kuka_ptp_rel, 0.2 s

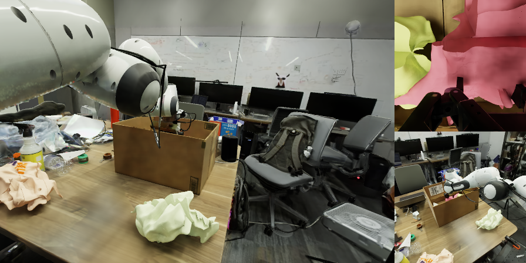R joints -10 67 19 -51 -24 129 15, 850 -12 131, 23 -4 -97, 13 99 -1, 54. Camera 8 -268 464, 96 13 -26, 16 -98 9

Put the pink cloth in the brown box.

GRIP(53.8)
